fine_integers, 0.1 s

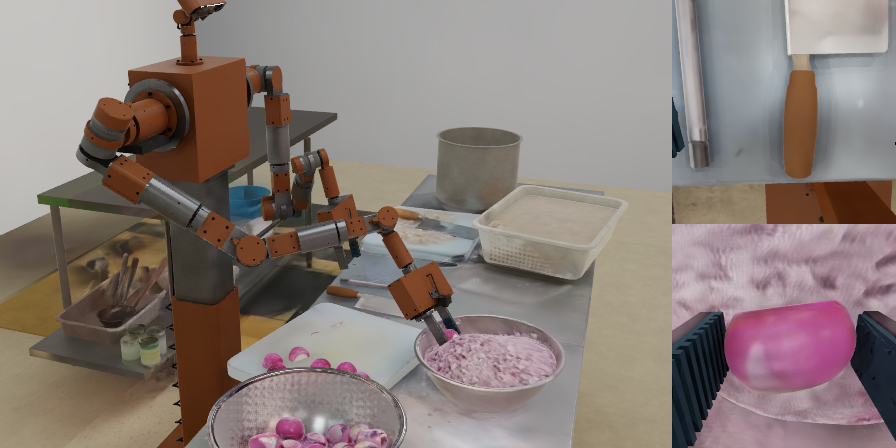R 693 -137 105, 61 -24 -75, -27 -96 9, 49. L 350 185 115, 27 -2 -96, -3 -100 1, 87. Camera 988 -1677 933, -32 88 -34, 94 34 0
69310,-13686,10520,27640,-3388,10173,4941,34997,18497,11542,30977,-393,4338,8729

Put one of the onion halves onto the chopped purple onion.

69312,-13682,10528,27666,-3398,10145,762,34971,18490,11518,30967,-384,4345,8798
